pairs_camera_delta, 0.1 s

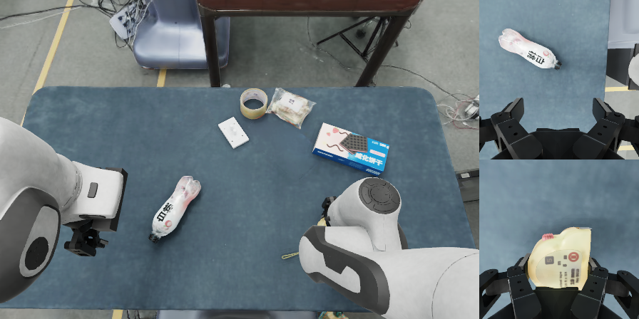R 243 191 804, 1 40 92, 14 91 -40, 61. L -254 113 566, 0 39 92, -4 92 -39, 85. Camera 868, -1 -40 -92

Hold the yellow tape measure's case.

R: position x=-1 y=-12 z=-31 rotation rx=+0.0 ry=-0.1 rz=+0.0 grip=-40
